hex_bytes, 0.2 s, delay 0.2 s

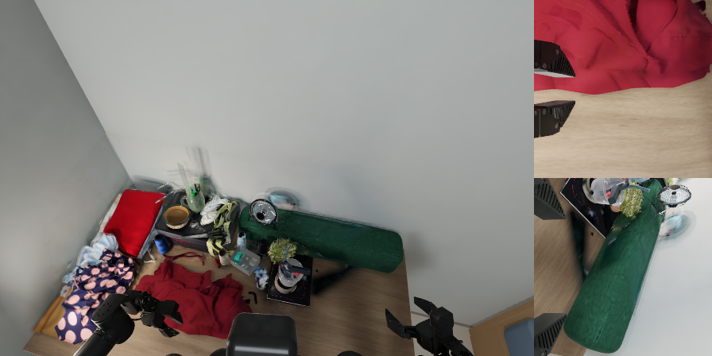R 455 963 306, -24 57 78, 94 -4 32, 108. L -347 1197 286, 33 94 -7, -20 0 -98, 30. Camera 1243, 1 74 67, 100 -1 0

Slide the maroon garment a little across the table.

8008008008008008000007F67FB83C800800800B9E
